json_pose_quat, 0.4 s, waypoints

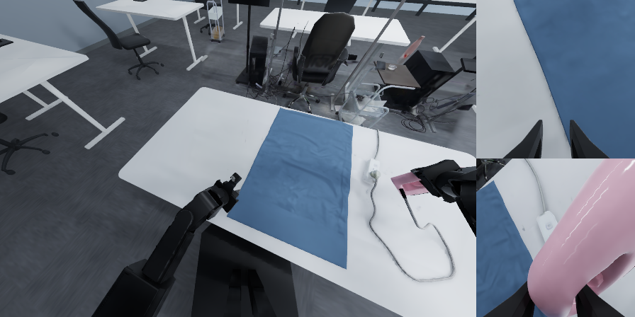R 395 -563 180, 54 -34 -77, -79 -53 -32, 34. L 384 42 65, 51 -50 -70, -73 -68 -5, 23. Base. Camera 217 26 590, 51 1 -86, 1 -100 -1
{"right": {"position": [0.395, -0.563, 0.180], "rotation": [0.007, 0.804, -0.487, 0.340], "gripper": 0.034}, "left": {"position": [0.384, 0.042, 0.065], "rotation": [0.135, 0.842, -0.376, 0.362], "gripper": 0.023}, "base": [0.000, 0.000, 0.000]}

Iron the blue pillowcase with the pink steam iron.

{"right": {"position": [0.419, -0.531, 0.190], "rotation": [-0.054, 0.796, -0.507, 0.325], "gripper": 0.000}, "left": {"position": [0.358, 0.019, 0.065], "rotation": [0.152, 0.829, -0.414, 0.345], "gripper": 0.015}}
